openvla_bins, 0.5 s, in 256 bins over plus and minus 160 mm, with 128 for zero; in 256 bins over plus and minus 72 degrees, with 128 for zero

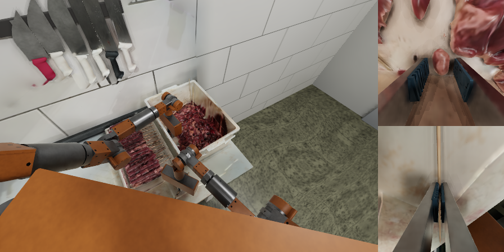R -41 299 793, -1 59 81, 89 38 -26, 3. L -103 40 965, -1 59 81, 61 64 -46, 35. Base. Head 12 54. Camera 831, 1 -58 -81

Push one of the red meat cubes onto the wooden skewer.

128 128 128 128 128 128 0 127 131 132 128 128 128 96 128 128 128 128 128
